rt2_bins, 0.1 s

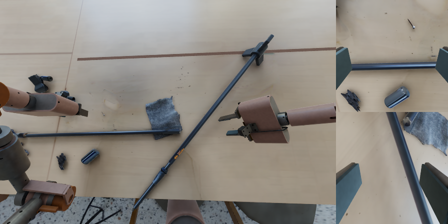R 423 -139 108, -2 63 -78, 76 51 40, 56. L 462 419 133, 4 -1 -100, 2 -100 1, 78. Camera 354 51 613, 23 4 -97, 1 -100 -4

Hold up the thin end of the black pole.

0 130 138 125 134 126 147 75 128 128 128 128 128 128 0
